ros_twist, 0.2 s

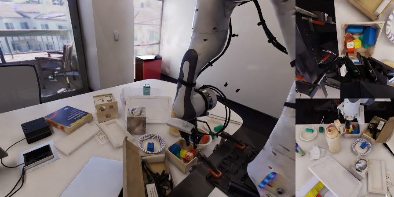R 312 -31 77, -25 -5 -97, 97 -1 -25, 38. Camera 36 535 641, 66 -59 -46, -66 -75 4

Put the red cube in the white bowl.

twist: {linear: {x: -0.012, y: 0.000, z: -0.044}, angular: {x: 0.00, y: 0.00, z: 0.00}}
gripper: {position: 0.038}
